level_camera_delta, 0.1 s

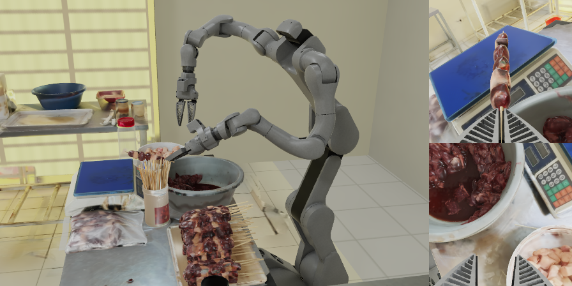R -140 633 2006, -7 97 -25, -96 1 28, 42. L -196 706 1721, -83 53 16, 38 33 87, 2. Camera 905, 0 34 94, 100 0 0

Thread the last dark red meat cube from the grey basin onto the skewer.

R499500500500500500501 L471509504508494496498
